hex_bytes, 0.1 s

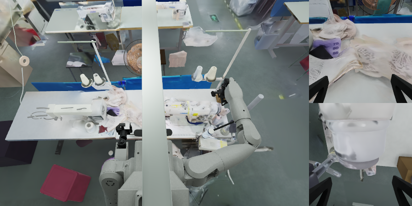R 555 1190 720, 1 99 -16, -1 16 99, 89. L -278 1337 567, -4 34 94, 100 2 3, 89. Camera 1471, -1 86 51, 100 1 0

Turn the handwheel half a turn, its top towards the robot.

7F87F682380F800801000800800800800800800019
